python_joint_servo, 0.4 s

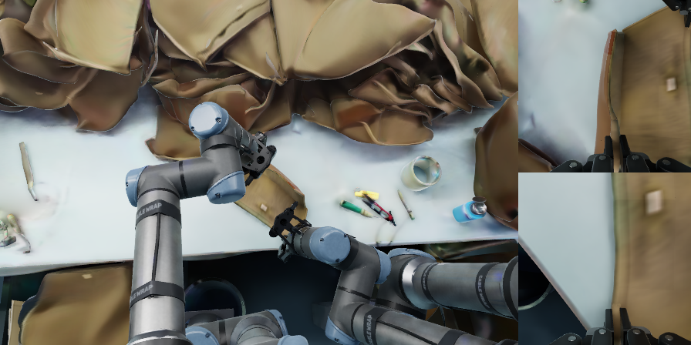R joints -24 -80 -157 -18 86 16, 262 -13 20, 17 20 -97, 76 -65 0, 9. L joints -82 -89 -119 -64 70 139, 458 61 156, 2 -35 -94, -75 61 -24, 9. Camera 140 108 1096, 29 -5 -95, -6 -100 3
right.servo_j([-0.419, -1.402, -2.742, -0.312, 1.500, 0.279])
right.gripper.move(0.009)
left.servo_j([-1.440, -1.553, -2.070, -1.116, 1.215, 2.418])
left.gripper.move(0.009)

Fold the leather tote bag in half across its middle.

right.gripper.move(0.000)
left.servo_j([-1.360, -1.490, -2.175, -1.082, 1.189, 2.507])
left.gripper.move(0.000)
